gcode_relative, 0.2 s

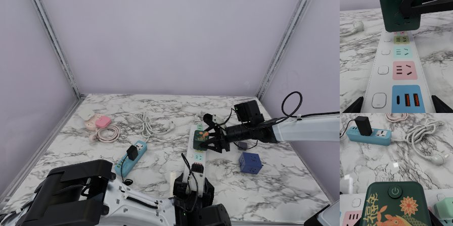R 308 -139 102, 19 83 -52, 97 -24 -3, 58. L 187 -94 28, 93 -19 -32, -20 -98 0, 78. Camera -90 1 575, 76 -1 -65, 0 -100 2

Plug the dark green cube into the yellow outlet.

T1 G91 G1 X0.2 Y-0.1 Z0.5 A0.0 B0.0 C0.0 S17.1
T2 G91 G1 X0.0 Y0.0 Z0.0 A0.0 B0.0 C0.0 S37.4
